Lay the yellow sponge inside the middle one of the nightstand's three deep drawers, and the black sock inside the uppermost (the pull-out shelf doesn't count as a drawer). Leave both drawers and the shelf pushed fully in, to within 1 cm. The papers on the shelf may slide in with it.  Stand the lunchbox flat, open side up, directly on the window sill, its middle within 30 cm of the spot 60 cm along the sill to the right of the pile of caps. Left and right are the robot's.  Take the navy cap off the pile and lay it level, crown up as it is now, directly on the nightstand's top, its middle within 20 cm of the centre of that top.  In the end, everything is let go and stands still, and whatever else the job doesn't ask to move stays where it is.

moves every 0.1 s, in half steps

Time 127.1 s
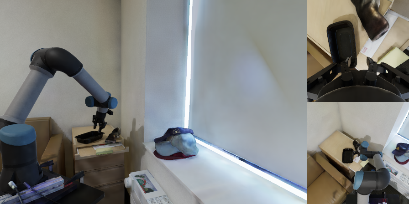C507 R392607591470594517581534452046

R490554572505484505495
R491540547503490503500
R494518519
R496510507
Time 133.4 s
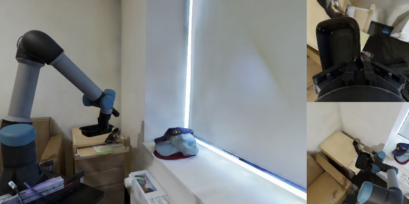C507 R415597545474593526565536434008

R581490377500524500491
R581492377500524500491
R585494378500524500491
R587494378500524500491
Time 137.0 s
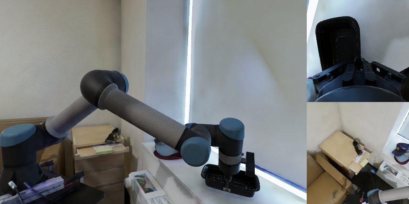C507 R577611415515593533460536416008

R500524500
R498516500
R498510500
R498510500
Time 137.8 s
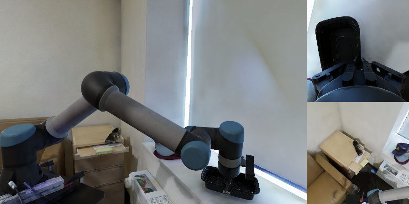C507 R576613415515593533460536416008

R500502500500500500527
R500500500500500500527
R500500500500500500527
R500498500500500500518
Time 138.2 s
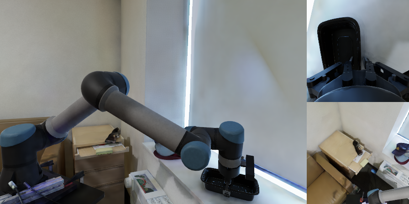C507 R576613415515593533460536416032

R499486496500500500506
R496474491
R492444480
R490420471
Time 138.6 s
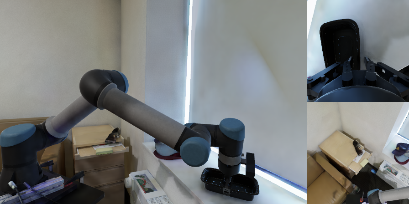C507 R575608413514593533460536416035

R490424473
R494440480
R498466491
R501478496
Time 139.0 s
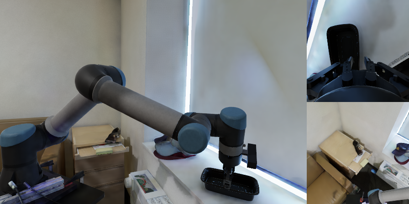C507 R574601410514593533460536416035

R502488498
R502488498
R500490498
R500490500
R500492500
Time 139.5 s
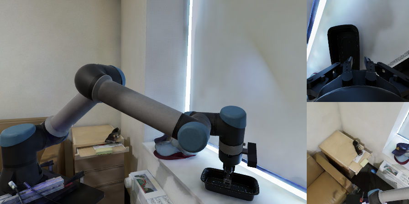C507 R574599410515593533460536416035

R500496500
hold
hold
R488498508498498500500
R476498517498496500500
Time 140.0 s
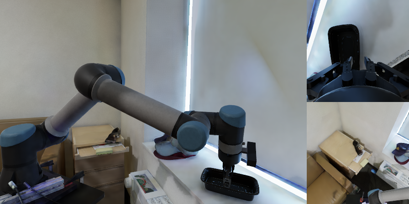C507 R573599410515593533461536415035

R444496539494490501500
R420496556489488502500
R393494574485484505500
R386492579483484504500
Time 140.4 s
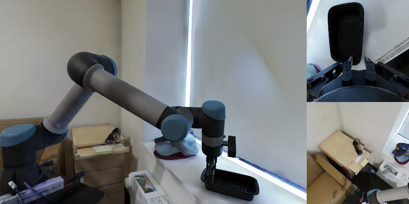C507 R558598420511596527467529410035

R379494583483482504500
R381494584483482502500
R379494583485480503500
R381494584485482505500
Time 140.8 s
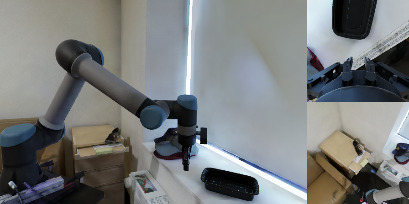C507 R536597435506598518477519405035

R379494583485482505500
R381496584483482504500
R381498584485480503500
R381502584487480503500
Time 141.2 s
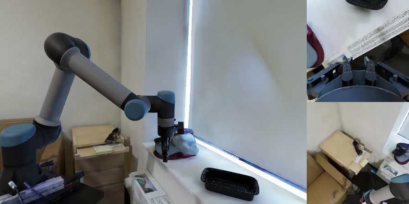C507 R514596450502600509488509401035

R380506586489480502500
R382510586489480502500
R384514589491480502500
R386518589493480503500
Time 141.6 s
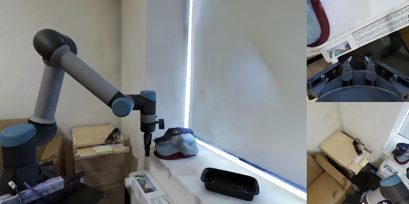C507 R493597466500600503500503400035

R385522591494480501500
R385524591496480501500
R389528592498478500500
R391530592500478500500
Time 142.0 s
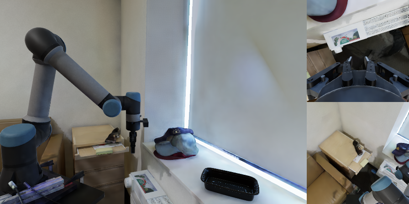C507 R472601483500600501514501401035

R391534592500478500500
R389534592500478500500
R389536592500478500500
R389536592500478500500
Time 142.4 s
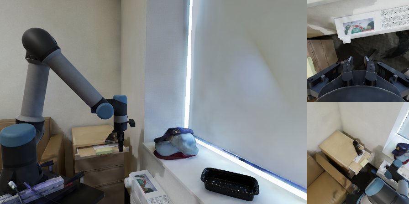C507 R453607500500600501527501404035

R391540592500480502500
R391544590500480502500
R397562585502482502500
R400576578503482503500
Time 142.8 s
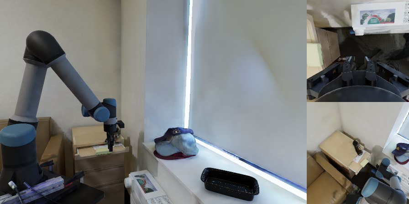C507 R434615516500600502539502408035

R413602567503486503500
R421614558503490503500
R439630544503496503500
R447636535505498505500
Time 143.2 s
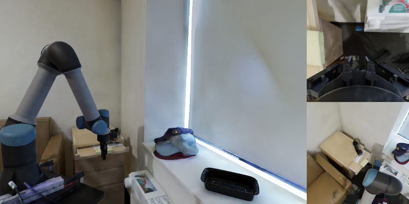C507 R422636526498600505544506410035

R456642531509498506500
R458642534511498507500
R465638545520500511500
R469634555528500514500
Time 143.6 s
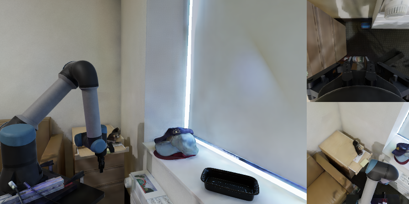C507 R415661534493599515544517412035

R474630570538500521500
R479626577544500522500
R481620586550500526500
R482618588552500526500
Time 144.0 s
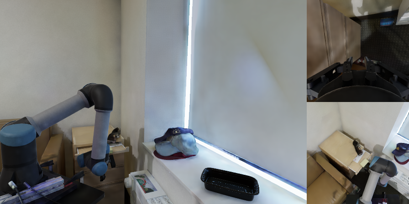C507 R411683549480588542539547421035

R478608598555498529511
R477600603559500530511
R473578611560500532529
R471564612560500532520
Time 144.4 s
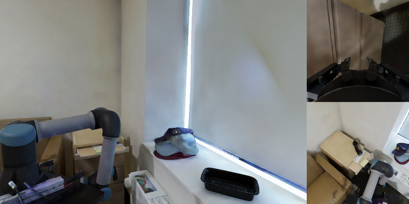C507 R408699569465561571527579445052

R471546602553500528533
R470538590548500525522
R478526561533500518520
R483520539522498513513
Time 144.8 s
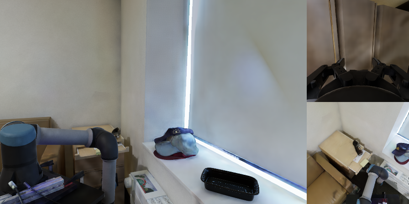C507 R404704584459534585515594470082

R489512514507500506505
R492508506
R492506498
R495506497
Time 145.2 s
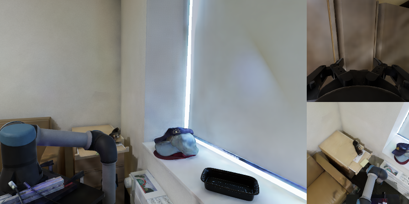C507 R404705586458531585514595472085

R495506497
R495506497
R495504497
R496502499
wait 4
R496502509
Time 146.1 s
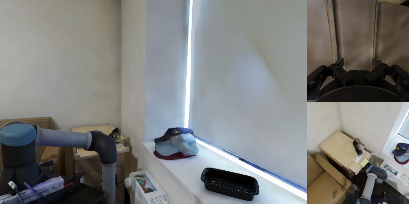C507 R403705586458531585513595472085

R492502519
R486502528
R485500529
R486500526
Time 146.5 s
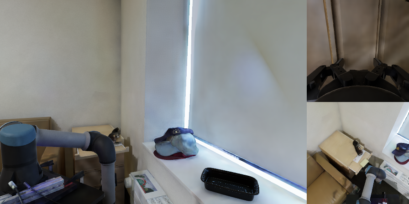C507 R401706590458531585513595472085

R491500521
R495504511
R498506508
R500508502
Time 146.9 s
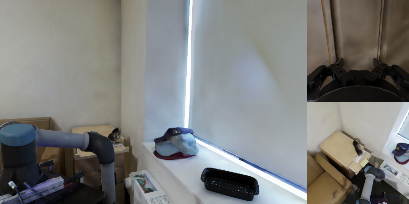C507 R400706592458531585514595472085

R500508500
R500508498
R503510497
R511510480
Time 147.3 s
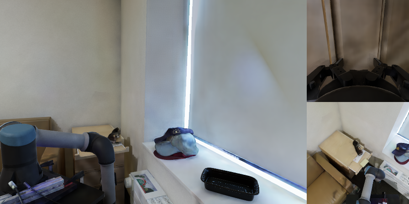C507 R400706592458530585514595473085

R518510465
R531508435
R541508417
R538510420
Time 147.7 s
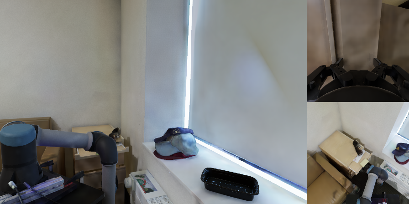C507 R405706581458530585514595473085

R530510439
R515510469
R508510483
R503510497
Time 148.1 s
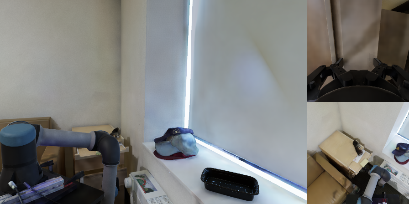C507 R408706576457530585514595474085

R503510497
R503510497
R503510497
R503510497
R503510497
R503502495
R503496495
R508496483
R515498477
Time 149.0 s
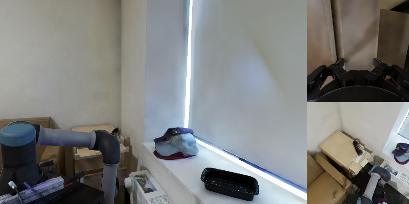C507 R408706574458531585513595472085

R517490471493500496500
R514480474485500493500
R507452477472500486500
R506432481465500482500
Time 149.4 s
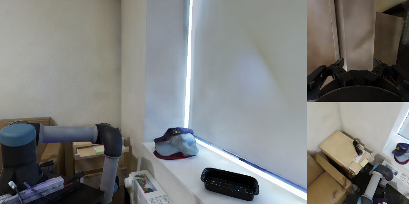C507 R409701569460543581518590461085

R488436508464500480500
R475458531464500480500
R463488547465500482500
R466502544467500484500
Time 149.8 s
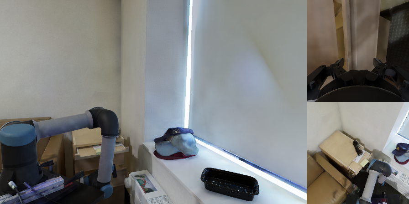C507 R404695574466565568529576442085

R478522526476500488500
R492530510484500490500
R507520487489500493500
R511506478489500493500
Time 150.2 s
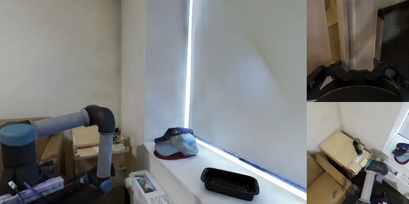C507 R402700575470574560533567434085

R514496466489500495500
R514496466487500493500
R522494439476500488500
R530490414467500484500
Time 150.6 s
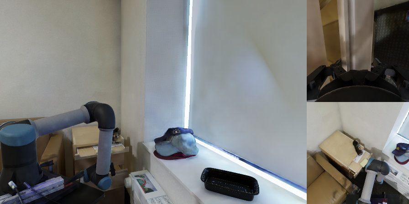C507 R405699566475582552537558427085

R535488391457500480500
R536486387455500480500
R537486389456500478500
R536486393460500479500
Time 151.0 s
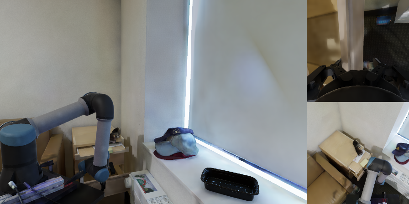C507 R412697547486595527543530415085

R528490420471500485500
R519492443479502491500
R510494476491502496500
R505494489
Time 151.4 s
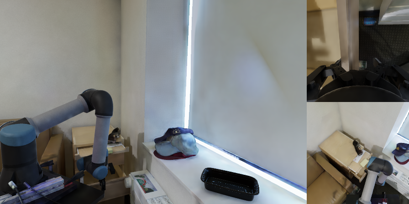C507 R415696537492598516544518412085

R502496498
R502496498
R502496498
R502496498
hold
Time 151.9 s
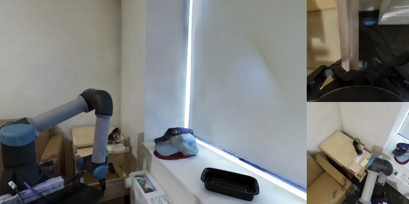C507 R415696537492598516544517412085

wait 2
R502484500
R500468502
R500428498496500499500
R501398496493500496500
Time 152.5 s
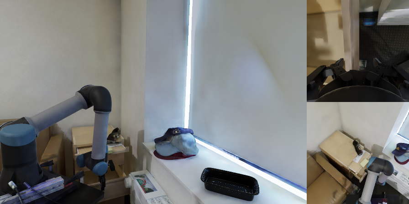C507 R415687537493599514544516411085

R509370479489500495500
R516362467487500493500
R524356475487500493500
R530354494489500493500
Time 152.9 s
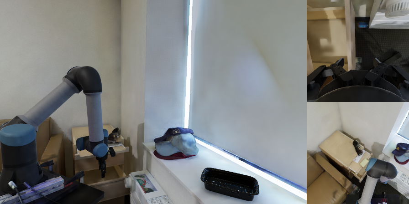C507 R418662532497600506544507410085

R531354515493498496500
R531356519493498496500
R524360540495502497500
R516364555495504497500
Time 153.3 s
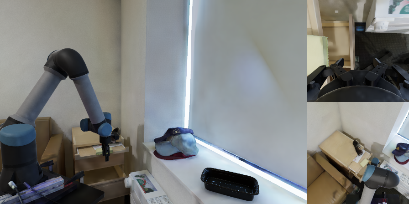C507 R423636536499600501544502410085

R490398590497508497500
R468428614497512497500
R449468626498514498500
R446484621500514500500
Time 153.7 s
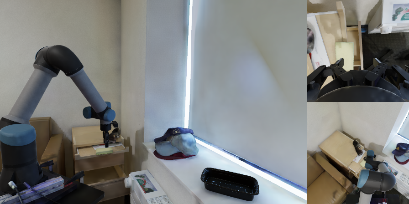C507 R418624556500600499537499407085

R455500588500510500500
R470502561500508500500
R486504526
R493502513
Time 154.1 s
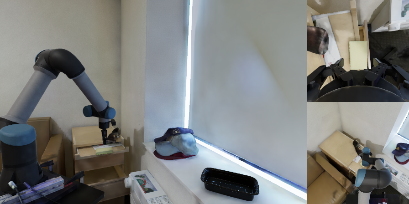C507 R413624565500600499533499405085

R497502503
R497502503
R499502504
R499502504
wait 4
R498518500
R498536500
R498562500
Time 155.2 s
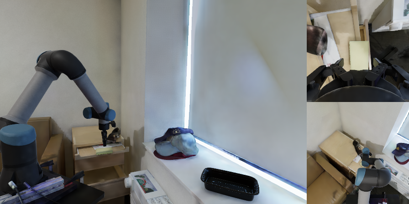C507 R413628566500600500533500406085

R498574498
R498566498
R498548498
R498524498500500500460
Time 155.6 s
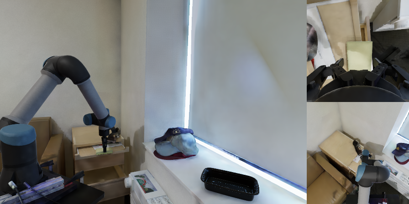C507 R413639566500600500533499406084

R498510498502500500460
R498500498502500500460
R498500498500500500460
R500500498500500500460
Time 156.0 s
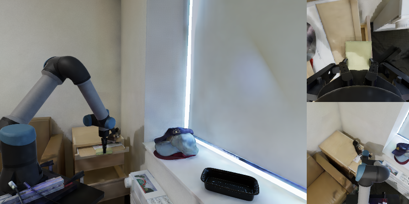C507 R412639566500600500533500406053

R500500498500500500460
R500500498500500500460
R500500498500500500460
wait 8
R502484498
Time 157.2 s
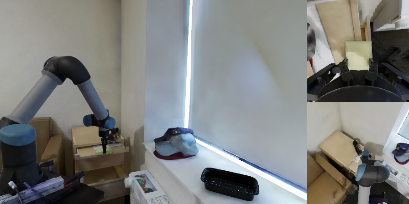C507 R412639566500600500533500406053

R502470498
R500450480502498500490
R496440462503494503490
R489458422511488505490
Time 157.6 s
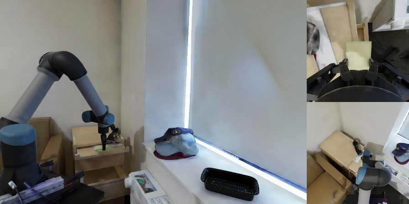C507 R412631561499600502535502406053

R483484396517484508490
R479526393521484509490
R482546414523486509490
R485580458521492509490
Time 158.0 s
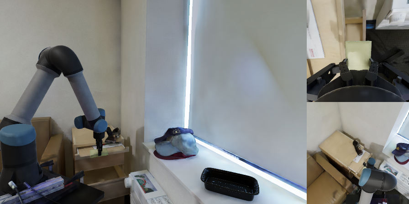C507 R409635544493599514543516411053

R487596487521496509490
R490584508515500507490
R492558506509500506490
R497528503
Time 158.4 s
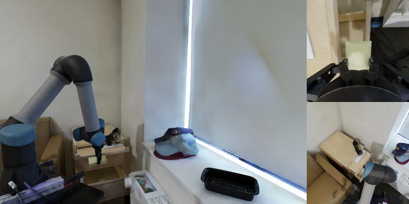C507 R407648544489597523543525413053

R500514502
hold
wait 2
R496504509
R492502517
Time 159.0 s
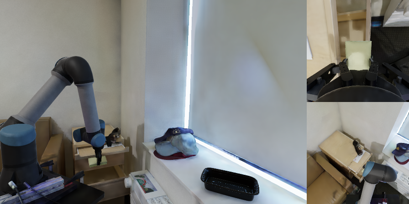C507 R407649545488597523543526413053

R489502520
R489500520
R488502526
R485502529
